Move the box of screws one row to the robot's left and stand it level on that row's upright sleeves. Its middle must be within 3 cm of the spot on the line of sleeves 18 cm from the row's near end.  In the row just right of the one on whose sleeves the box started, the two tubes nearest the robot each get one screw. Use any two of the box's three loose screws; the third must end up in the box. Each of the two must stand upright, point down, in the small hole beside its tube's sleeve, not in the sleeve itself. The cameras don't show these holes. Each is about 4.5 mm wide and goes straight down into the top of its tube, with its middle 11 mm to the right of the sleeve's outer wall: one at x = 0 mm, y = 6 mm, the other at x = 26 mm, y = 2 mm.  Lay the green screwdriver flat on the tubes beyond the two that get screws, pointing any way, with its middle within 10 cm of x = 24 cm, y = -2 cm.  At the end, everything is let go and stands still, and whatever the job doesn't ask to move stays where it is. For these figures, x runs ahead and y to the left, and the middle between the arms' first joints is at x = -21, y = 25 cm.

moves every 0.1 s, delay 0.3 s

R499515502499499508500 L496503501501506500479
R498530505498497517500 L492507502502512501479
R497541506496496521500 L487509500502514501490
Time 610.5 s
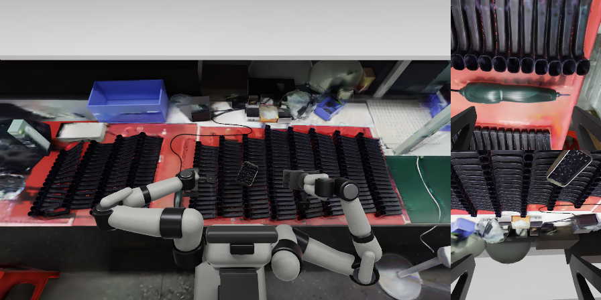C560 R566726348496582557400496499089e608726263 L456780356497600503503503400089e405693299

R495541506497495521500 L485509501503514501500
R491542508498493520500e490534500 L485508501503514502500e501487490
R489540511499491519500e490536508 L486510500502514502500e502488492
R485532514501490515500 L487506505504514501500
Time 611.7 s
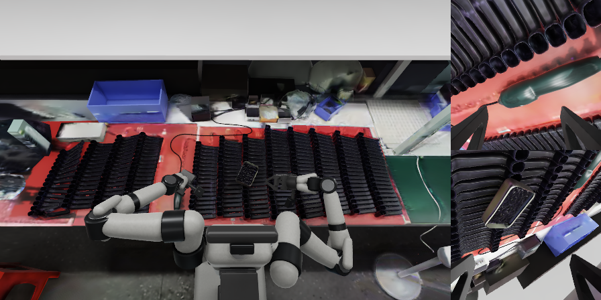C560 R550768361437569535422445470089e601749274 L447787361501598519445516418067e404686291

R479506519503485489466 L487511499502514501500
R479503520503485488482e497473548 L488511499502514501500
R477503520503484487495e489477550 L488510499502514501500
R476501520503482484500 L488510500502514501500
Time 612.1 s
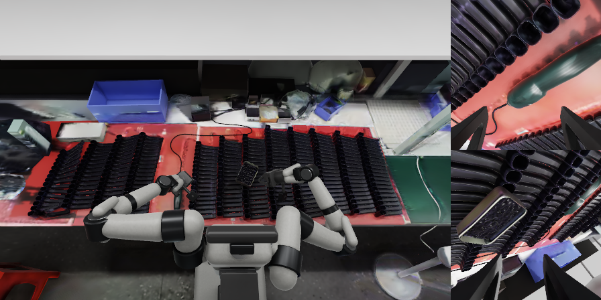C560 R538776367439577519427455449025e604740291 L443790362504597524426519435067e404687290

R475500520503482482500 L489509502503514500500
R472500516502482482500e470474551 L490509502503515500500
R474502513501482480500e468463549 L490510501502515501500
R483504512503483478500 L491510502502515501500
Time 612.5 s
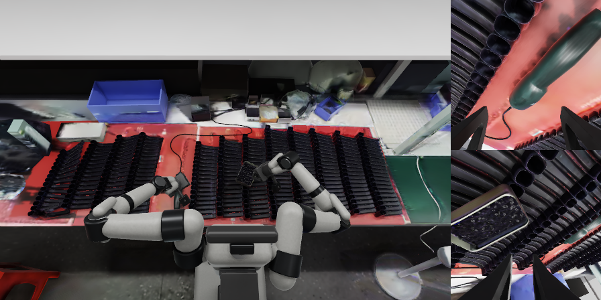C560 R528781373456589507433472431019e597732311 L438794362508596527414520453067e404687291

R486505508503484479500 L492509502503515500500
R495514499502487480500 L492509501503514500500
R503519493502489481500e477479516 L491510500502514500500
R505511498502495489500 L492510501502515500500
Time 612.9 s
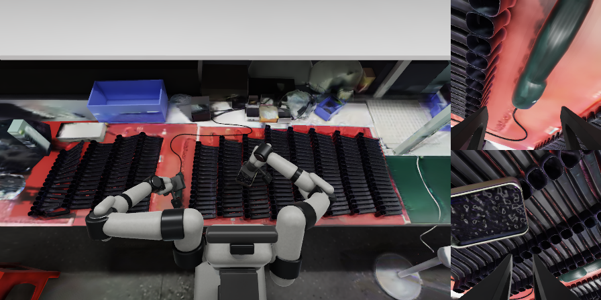C560 R520785375483598500446491416019e585722327 L434796364513595530406521474067e404689292

R503501502502499496500 L492510501502515501500
R502497504e498485502 L492510500502515501500
R502500500e498481503 L492510500502515500500
R503499504 L495507500501508500500
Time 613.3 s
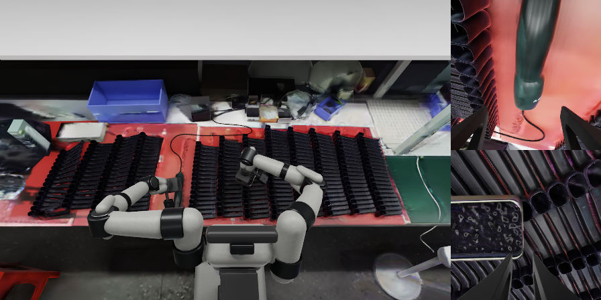C560 R521791373499600500454500411019e578716332 L430799365518593531402520496067e404691294

R502499505 L499504499
R501501500 L501502499
L501502499
L501502499
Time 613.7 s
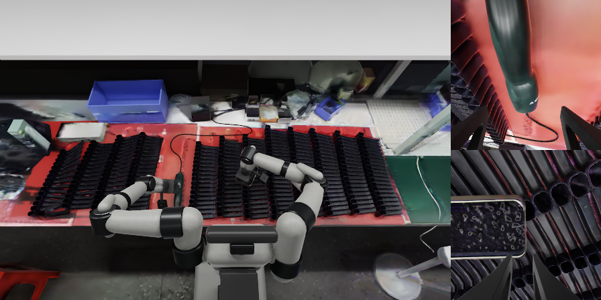C560 R521790373500600501454501411019e578713333 L428801365521593531402519509067e404693295

L501502498
L500502499
hold
hold
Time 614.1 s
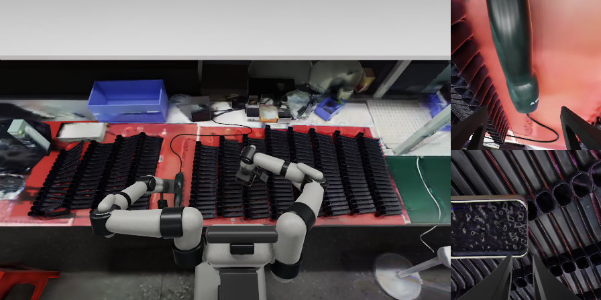C560 R521790373500600501454500411019e578712333 L428801365521593531402519509067e404693296

hold
hold
R499513499500499500500
R498523498499497500500
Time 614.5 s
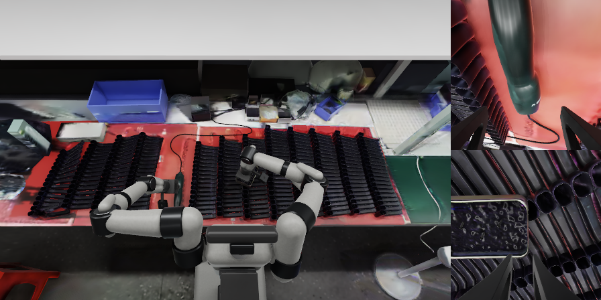C560 R521790373500600501453500411019e578712333 L428802365521593531402519509067e404693296

R499521497e493496503
R498517496e494493503
R498512499500499501500
R498510504
R499510500
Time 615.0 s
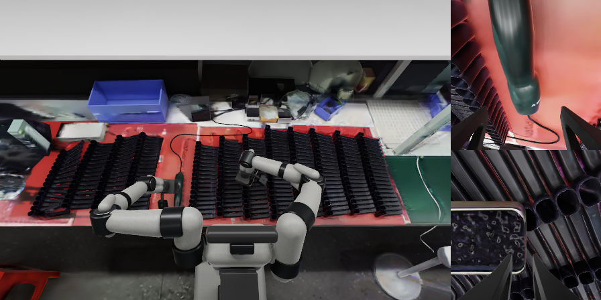C560 R521800371500600498456498410019e575713333 L428802365521593531402519509067e404693296

R500510499500499500500e492491503
R499509497e490487504
R500504500
R497500507
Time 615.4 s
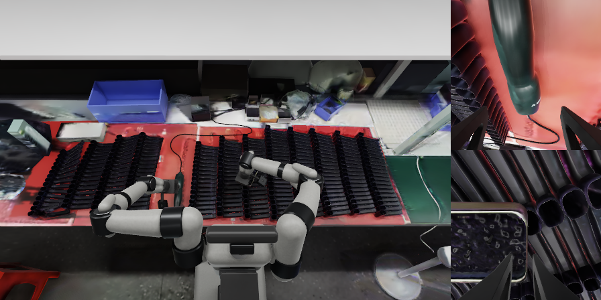C560 R520804372498600500457499410019e574712334 L428802365521593531402519509067e404693296

R498505502
R500507501e490491503
R500504500e489486504
R501499501500499499481
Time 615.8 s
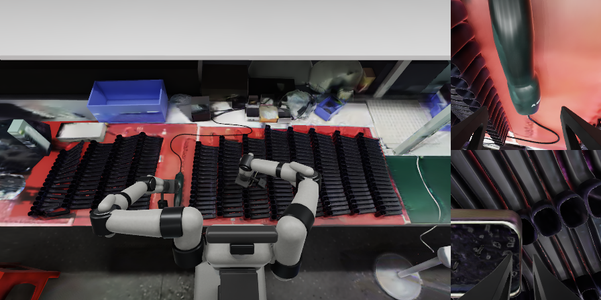C560 R520805372499600500457499410019e571709335 L428802365521593531402519509067e404693296

R499499501500500500481
R499501498500500500493
hold
hold
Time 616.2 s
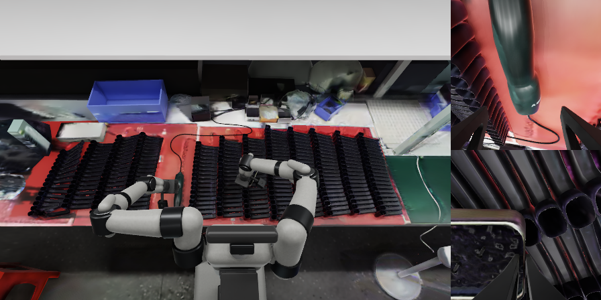C560 R520807372499600500457500410003e569706336 L428802365521593531402519509067e404693296

hold
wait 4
R498492501500502500497
R496485501500504500497
R487485501499511500497
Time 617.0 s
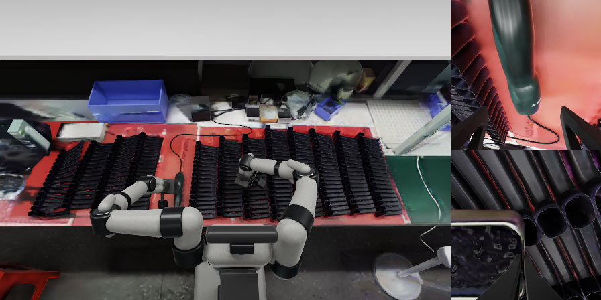C560 R520807372499600500457500410003e569706336 L428802365521593531402519509067e404693296

R482487507501517500497
R476493507500522501497
R474499503499524501497
R474500505499525501497
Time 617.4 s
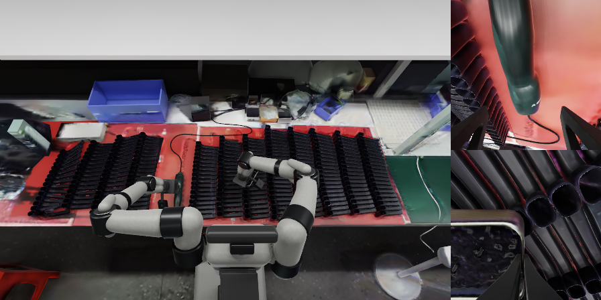C560 R516802373500600501444501417003e568707336 L428802365521593531402519509067e404693296

R472499507500526501497
R473496513501526501497
R475496512501525501497e493507502
R478496513501525500497e497510501
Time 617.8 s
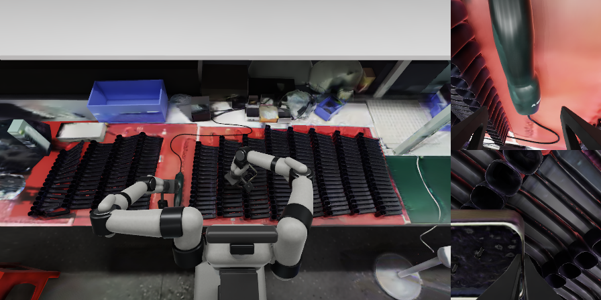C560 R507803374500600499418500443003e565709338 L428802365521593531402519509067e404693296

R478498511500526501497
R478499509499525502497
R480498511500526502497
R482497513501527501497
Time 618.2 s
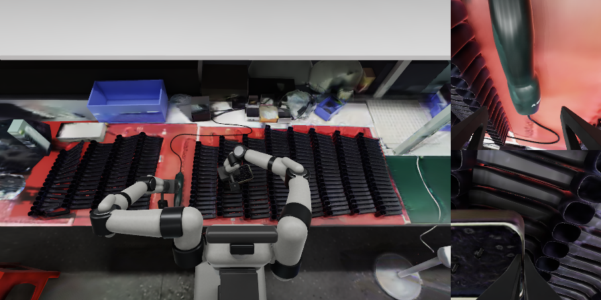C560 R499803378501600500403501477003e562712339 L428802365521593531402519509067e404693296

R483497512500526501497
R480496510500525502497e498515499
R481496510501525502497e498517499
R484498508500525502497
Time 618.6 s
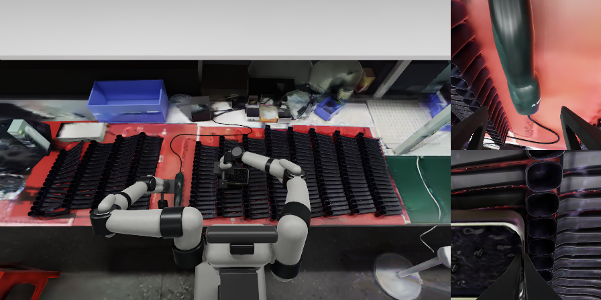C560 R494803383502600500401502516003e561715339 L428802365521593531402519509067e404693296

R487499507500525502497
R486496508501525502497
R486495508501525502497
R487495506500525502497
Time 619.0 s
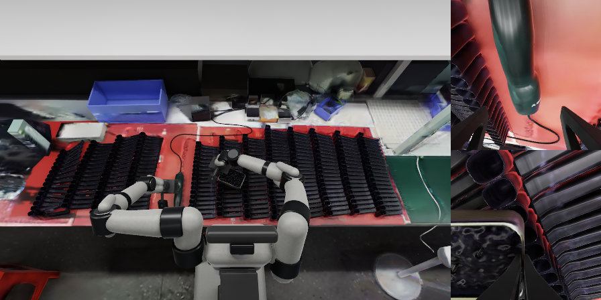C560 R490804387502600500412502547003e559720338 L428802365521593531402519509067e404693296

R489496506500525502497
R490497505501524502497e490512499
R491498504501523502497e490512499
R492503503501516502497
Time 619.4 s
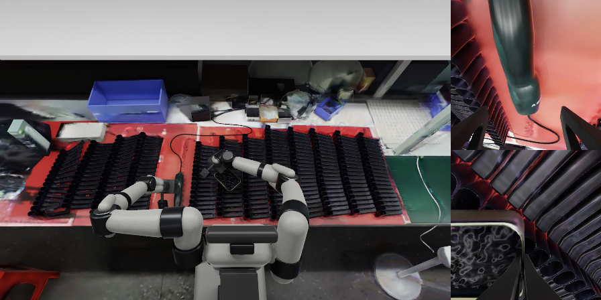C560 R488803390502600500439502579003e556724338 L428802365521593531402519509067e404693296

R493507502501511501497
R495503505502506501497
R497499505502502501497
R497496506
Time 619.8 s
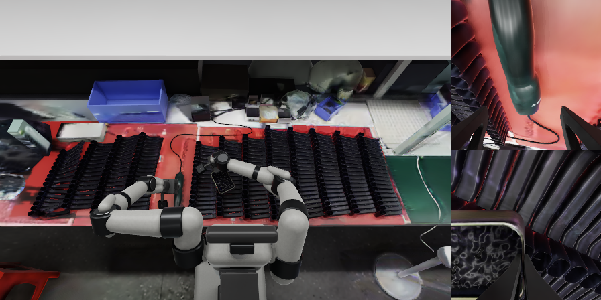C560 R486805390501600498459502591003e553727338 L428802365521593531402519509067e404693296

R497496506
R497496506
R497496506
R497497505
R499498503
R499498503
